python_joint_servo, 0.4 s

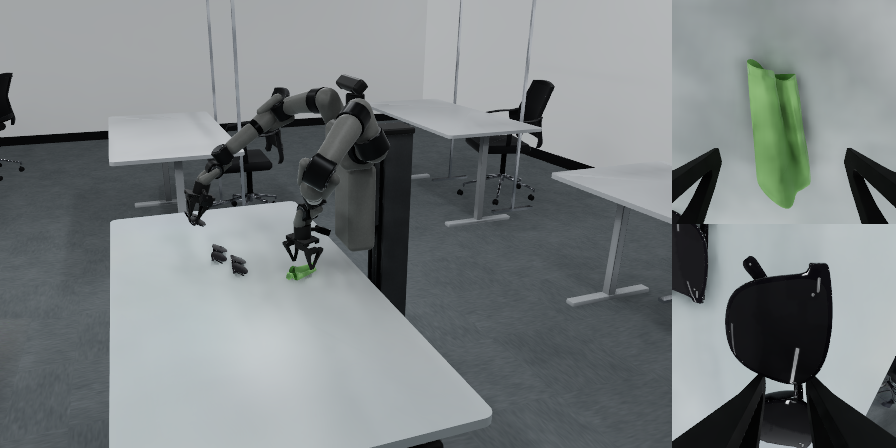R joints -63 63 -78 -86 -5 6 -40, 526 -343 123, 31 3 -95, 94 13 31, 29. L joints -62 34 -114 -128 -39 37 -57, 213 11 46, 0 -1 -100, -41 91 -1, 89. Torso joints 619. Base. Camera 680 1759 840, -30 -89 -34, -95 32 0
right.servo_j([-1.095, 1.096, -1.355, -1.498, -0.079, 0.113, -0.690])
right.gripper.move(0.029)
left.servo_j([-1.087, 0.585, -1.989, -2.234, -0.686, 0.640, -1.002])
left.gripper.move(0.089)
torso.move(0.619)
base.move(0.000, 0.000, 0.000)

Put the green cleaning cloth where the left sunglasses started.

right.gripper.move(0.024)
left.servo_j([-1.049, 0.563, -1.996, -2.187, -0.697, 0.641, -0.985])
left.gripper.move(0.090)
